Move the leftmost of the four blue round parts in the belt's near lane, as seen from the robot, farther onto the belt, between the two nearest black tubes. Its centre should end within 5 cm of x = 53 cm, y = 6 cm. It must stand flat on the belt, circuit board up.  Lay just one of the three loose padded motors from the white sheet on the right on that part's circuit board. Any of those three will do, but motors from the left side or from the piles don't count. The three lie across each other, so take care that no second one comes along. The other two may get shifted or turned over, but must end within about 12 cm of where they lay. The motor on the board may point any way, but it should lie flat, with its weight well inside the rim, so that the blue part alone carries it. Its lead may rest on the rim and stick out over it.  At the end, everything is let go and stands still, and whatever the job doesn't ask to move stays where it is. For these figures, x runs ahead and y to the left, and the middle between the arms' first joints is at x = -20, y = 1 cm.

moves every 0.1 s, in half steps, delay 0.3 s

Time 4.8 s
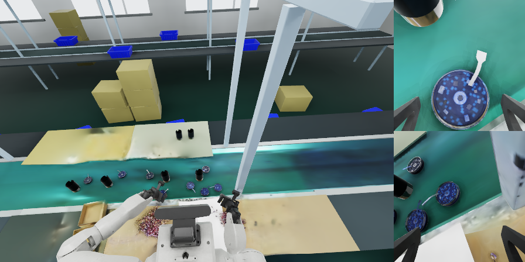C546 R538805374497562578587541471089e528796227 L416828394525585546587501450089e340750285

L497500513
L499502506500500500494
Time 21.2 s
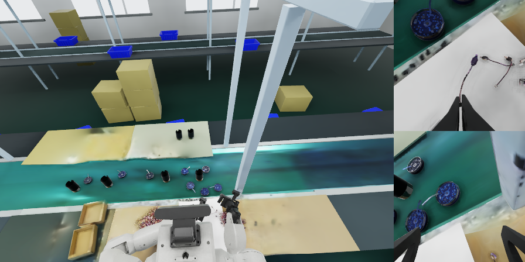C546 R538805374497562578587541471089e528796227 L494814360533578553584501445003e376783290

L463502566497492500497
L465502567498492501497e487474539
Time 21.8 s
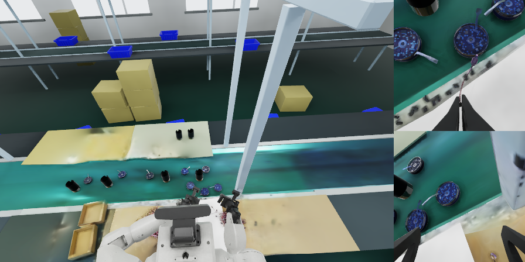C546 R538805374497562578587541471089e528796227 L483814378529579554588501452003e372778297

L466502566498492501497
L466502566497492500497e493470539
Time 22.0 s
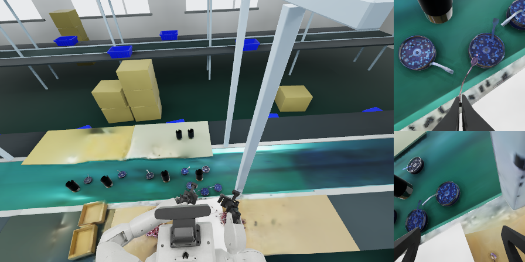C546 R538805374497562578587541471089e528796227 L479813386527579555589501455003e372776301

L467498568497492500497e491466543
L465492575500492500497
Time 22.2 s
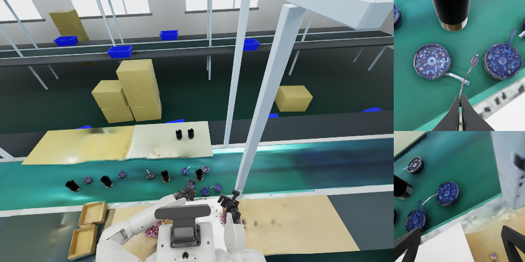C546 R538805374497562578587541471089e528796227 L475814392525579556591501458003e371774303

L462492577501492502497
L464498570498492501497
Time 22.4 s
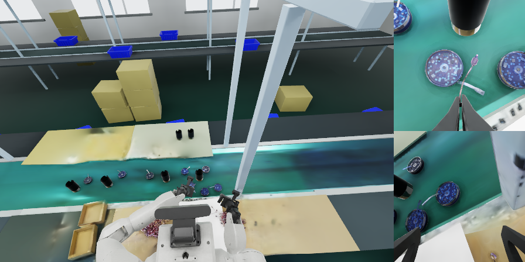C546 R538805374497562578587541471089e528796227 L473814398524580555592500460003e371772306

L466500566498492501497e502472537
L470500565497492500497e502468540
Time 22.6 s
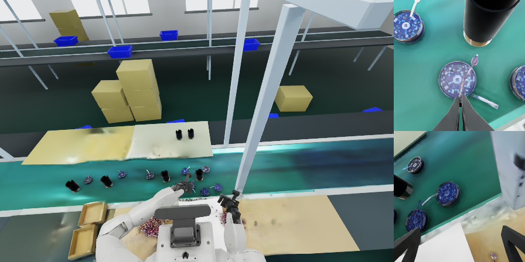C546 R538805374497562578587541471089e528796227 L469813406522580556593501462003e371769310

L470494571497494500497
L465488577501492502497
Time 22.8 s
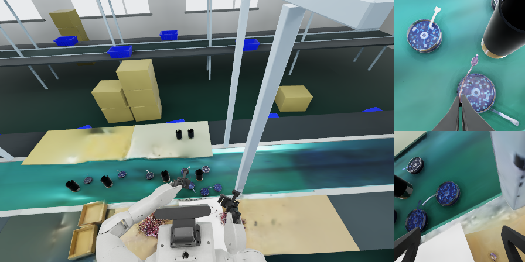C546 R538805374497562578587541471089e528796227 L464813413519581556594502466003e371767313

L467492573500492500497
L477514560496494501497
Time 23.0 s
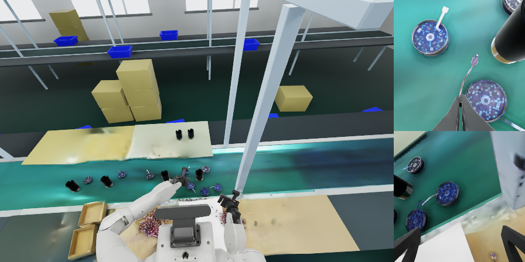C546 R538805374497562578587541471089e528796227 L461814418518582555594501467003e371765316

L481526549494496502497e515474537
L485528538494496502497e512472537
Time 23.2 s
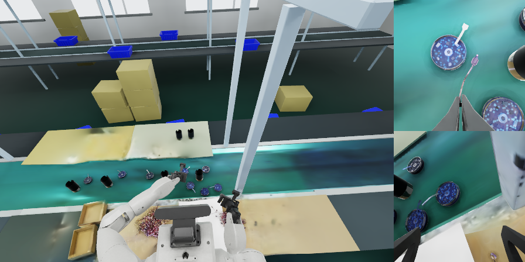C546 R538805374497562578587541471089e528796227 L457813426516581556596501471003e372763319

L490518529494498499497
L494508528497498500497
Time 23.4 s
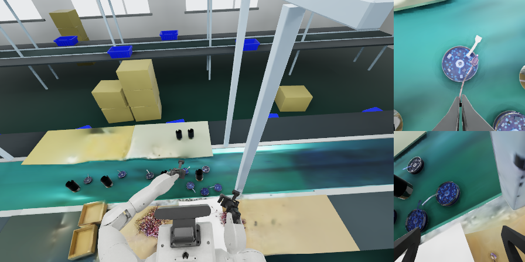C546 R538805374497562578587541471089e528796227 L454814432514582555596502473003e373761322

L499518514
L504524505496500501497e505486516
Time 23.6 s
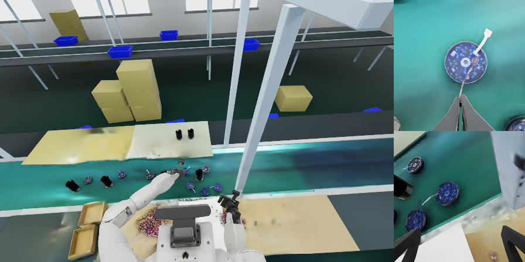C546 R538805374497562578587541471089e528796227 L453819434513584552596502473003e374759325

L504526499e501482517
L501516502
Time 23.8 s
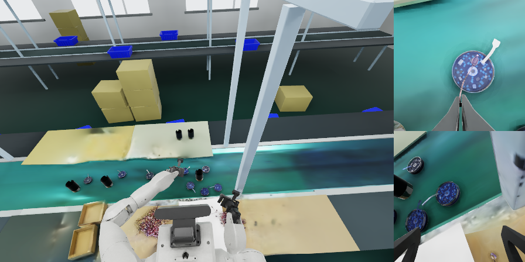C546 R538805374497562578587541471089e528796227 L451818437513584553597502474003e375758327

L500504510
L502506509
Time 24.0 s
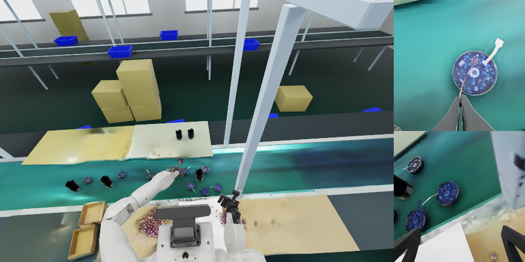C546 R538805374497562578587541471089e528796227 L452821436512585550596502474003e376757328

L504516502e502488512
L504514499e499484511
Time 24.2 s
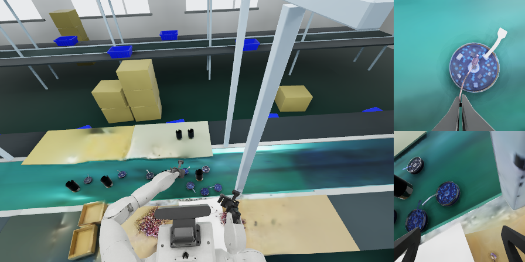C546 R538805374497562578587541471089e528796227 L451823436512586550596502474003e376756328

L503506500
L499494508
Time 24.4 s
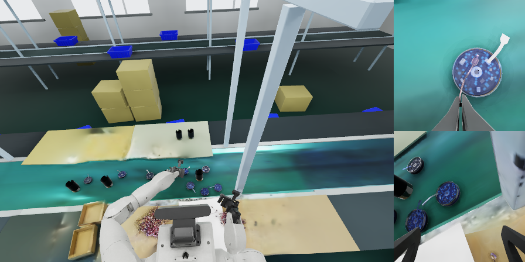C546 R538805374497562578587541471089e528796227 L451824437512585551597502474003e376756329

L499496506
hold
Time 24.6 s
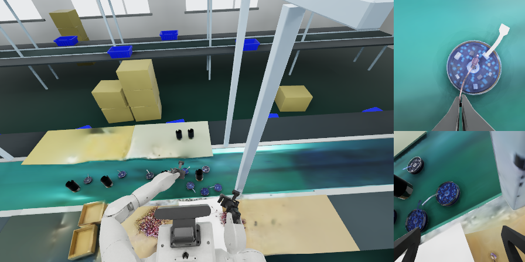C546 R538805374497562578587541471089e528796227 L452826436512586550596502473003e376755330

hold
hold
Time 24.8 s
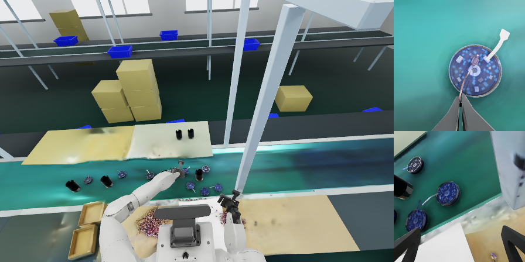C546 R538805374497562578587541471089e528796227 L452825437512586550596502474003e376754330

L500504500
L502508499
L500506500498500501519
L500502500498500501519
L504500499500500500515
